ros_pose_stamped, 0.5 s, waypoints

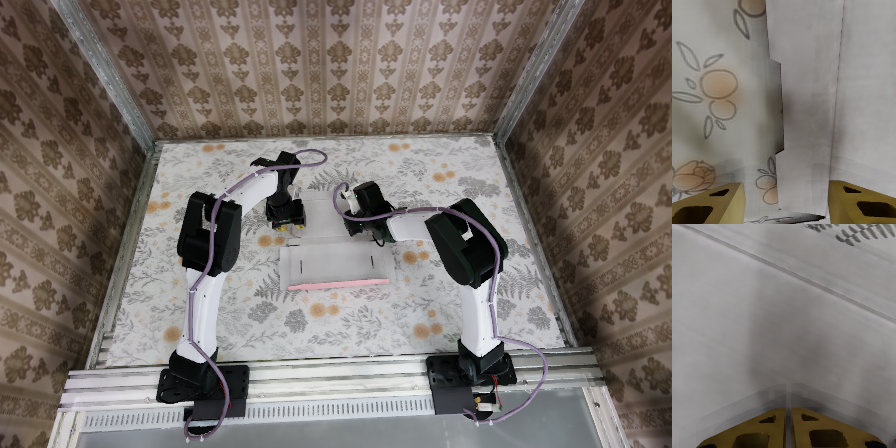R 436 -55 15, 58 33 -74, 49 -87 0, 0. L 405 112 20, -2 -16 -99, 2 -99 16, 32. Camera -146 25 935, 52 -3 -86, -5 -100 1
right_pose: {position: {x: 0.4360, y: -0.0552, z: 0.0147}, orientation: {x: -0.902, y: -0.238, z: -0.347, w: 0.094}}
right_gripper: {position: 0.0000}
left_pose: {position: {x: 0.4045, y: 0.1120, z: 0.0196}, orientation: {x: 0.997, y: 0.009, z: -0.010, w: 0.082}}
left_gripper: {position: 0.0320}

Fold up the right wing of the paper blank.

right_pose: {position: {x: 0.4229, y: -0.0629, z: -0.0096}, orientation: {x: -0.917, y: -0.242, z: -0.307, w: 0.083}}
left_pose: {position: {x: 0.4042, y: 0.1119, z: 0.0138}, orientation: {x: 0.996, y: 0.008, z: -0.008, w: 0.084}}
left_gripper: {position: 0.0324}
